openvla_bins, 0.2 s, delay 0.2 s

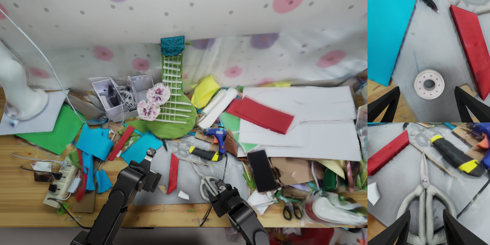R 114 253 766, -42 -26 87, 83 -50 25, 46. L -139 200 777, 12 16 98, 90 40 -18, 77. Camera 836, 1 -43 -90

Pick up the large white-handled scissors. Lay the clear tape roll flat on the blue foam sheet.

126 130 136 128 128 128 120 130 133 136 127 129 128 198
